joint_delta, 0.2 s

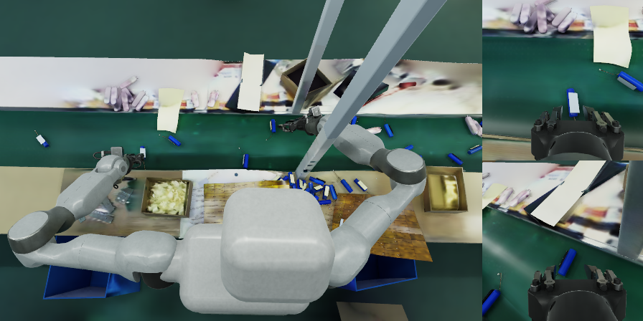R joints 17 43 -88 73 100 -19 -15, 608 -167 51, 36 52 -77, 53 -80 -29, 55. L joints 9 -7 59 -94 -95 21 -15, 444 494 49, 51 4 -86, 6 -100 0, 42. Camera 16 6 1336, 30 1 -95, 2 -100 -1

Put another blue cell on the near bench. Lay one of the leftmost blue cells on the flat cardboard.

R479551508448512504497500 L505459503553503483511501
